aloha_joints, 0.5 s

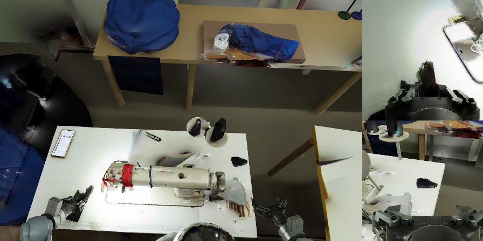R joints -118 71 70 136 26 -30 -31, 296 -325 129, 77 23 -59, 28 -96 -1, 103. L joints 110 -54 -75 -106 -17 31 50, 275 496 14, 56 -20 -80, -33 -95 0, 33. Camera 62 52 1199, 49 0 -87, 4 -100 2
[1.918, -0.940, -1.316, -1.852, -0.295, 0.542, 0.880, 0.32, -2.056, 1.238, 1.220, 2.379, 0.447, -0.520, -0.535, 1.00]

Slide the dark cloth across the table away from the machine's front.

[1.920, -0.939, -1.314, -1.850, -0.289, 0.543, 0.877, 0.26, -2.056, 1.238, 1.220, 2.379, 0.447, -0.520, -0.535, 1.00]
